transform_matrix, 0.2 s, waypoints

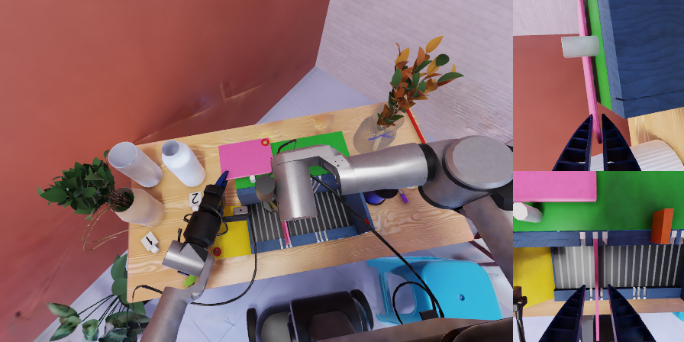R 361 66 187, 15 -1 -99, -3 -100 0, 29. L 497 223 163, 87 -43 -24, -21 10 -97, 11. Camera 199 138 895, 37 -2 -93, -19 -98 -5
right matrix: 0.989 -0.029 0.147 0.361 -0.028 -1.000 -0.007 0.066 0.147 0.003 -0.989 0.187; gripper: 0.029
left matrix: -0.442 -0.212 0.872 0.497 -0.897 0.105 -0.429 0.223 0.000 -0.972 -0.237 0.163; gripper: 0.011

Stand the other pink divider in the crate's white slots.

right matrix: 0.989 -0.028 0.147 0.361 -0.027 -1.000 -0.007 0.066 0.147 0.003 -0.989 0.186; gripper: 0.030
left matrix: -0.442 -0.215 0.871 0.496 -0.897 0.106 -0.429 0.223 0.000 -0.971 -0.239 0.160; gripper: 0.000
